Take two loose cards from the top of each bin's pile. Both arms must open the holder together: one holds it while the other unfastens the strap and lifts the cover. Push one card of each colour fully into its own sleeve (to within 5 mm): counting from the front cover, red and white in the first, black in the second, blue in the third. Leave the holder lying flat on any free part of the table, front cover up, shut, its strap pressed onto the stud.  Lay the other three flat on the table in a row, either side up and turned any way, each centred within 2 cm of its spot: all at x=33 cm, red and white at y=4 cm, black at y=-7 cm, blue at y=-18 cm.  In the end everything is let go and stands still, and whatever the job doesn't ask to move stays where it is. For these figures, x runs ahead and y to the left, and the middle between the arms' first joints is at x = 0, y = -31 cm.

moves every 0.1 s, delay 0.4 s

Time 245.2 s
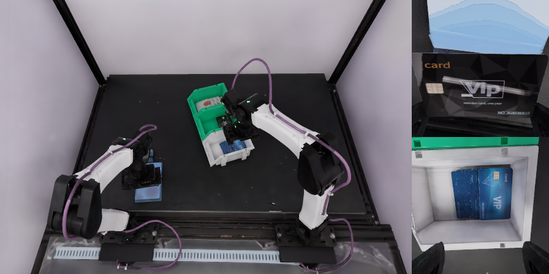C559 R523709375497598518596498528064 L436731336500600490598502519085

R480521508501499499523 L501502499
R476526510501499498515 L502503498
R473531514 L502504498
R474530517504500499500 L503505499
R478522518505501500500 L503504501
R484523516505501501500 L504504503503501499500
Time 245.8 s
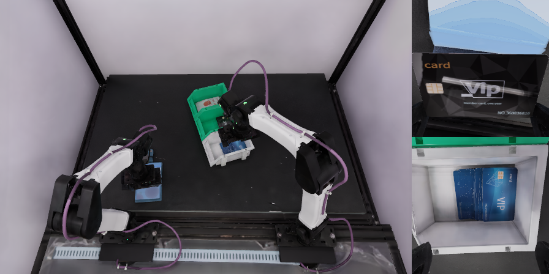C559 R520712374499599517596496529086 L436732335500599490598502520085

R490522514504501502500 L505504505504501499500
R495517511504501502500 L505504505504500499500
R500520508 L504504506504500499500
R503522504 L503503507504500499500
R504523503 L503502508504500499500
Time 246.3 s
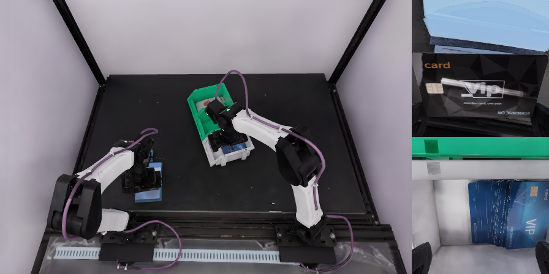C559 R512724377501599517595493530086 L436733333499599487598503519085

R505521503 L503502508504500499500
R505519503 L502502507503500499500
R505514503 L502502506503500499500
R505513503 L502504506
R505514503 L502505507
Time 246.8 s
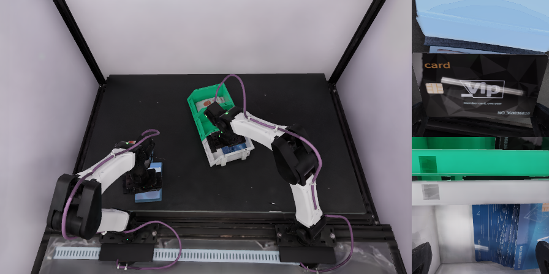C559 R511729379500598519595494530086 L437734333499599488598503519085

R506515502 L502506507
R506516502 L502506507
R506514502 L501505506
R506511502 L501503506
R506509502 L501502505
